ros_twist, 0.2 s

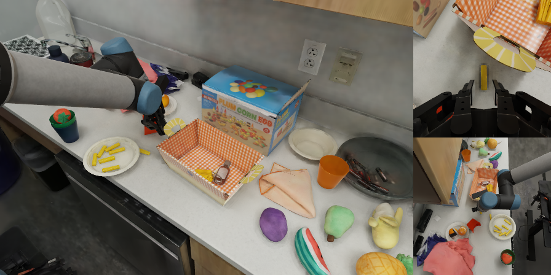R 587 119 80, 16 -31 -94, -90 -44 -1, 26. Camera 105 -404 672, 60 43 -68, 58 -82 0

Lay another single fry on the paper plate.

twist: {linear: {x: 0.010, y: -0.018, z: -0.052}, angular: {x: 0.00, y: 0.00, z: 0.00}}
gripper: {position: 0.027}
